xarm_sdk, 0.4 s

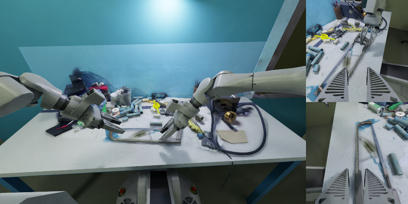R 236 -28 65, -1 58 -81, 99 -9 -7, 47. L 197 181 170, 29 -60 -74, -90 -43 0, 57. Base. Camera -233 27 577, 84 -1 -54, -2 -100 -1
right.set_servo_cartesian([236.4, -27.8, 64.6, -174.9, -35.3, 82.1])
right.set_gripper_position(333)
left.set_servo_cartesian([196.8, 180.6, 169.6, 180.0, -41.9, -64.4])
left.set_gripper_position(402)
base.move(0.0, 0.0, 0.0)

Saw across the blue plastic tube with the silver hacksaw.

right.set_servo_cartesian([237.5, -26.8, 54.9, -174.9, -35.3, 82.1])
right.set_gripper_position(337)
left.set_servo_cartesian([196.6, 180.7, 169.3, 180.0, -41.8, -64.5])
left.set_gripper_position(406)
